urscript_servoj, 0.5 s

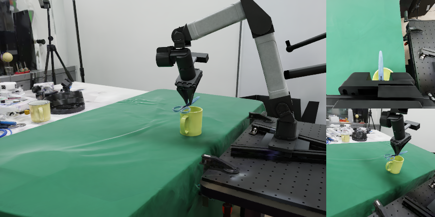R joints 9 108 86 -72 33 101, 349 -1 124, 3 -54 -84, -100 0 -4, 12. Camera -94 948 383, 49 -83 -26, -86 -50 0
servoj([0.1550, 1.8925, 1.5053, -1.2529, 0.5678, 1.7599])
rq_move(212)

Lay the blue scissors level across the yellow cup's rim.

servoj([0.1481, 1.9043, 1.4688, -1.2465, 0.5645, 1.7409])
rq_move(255)
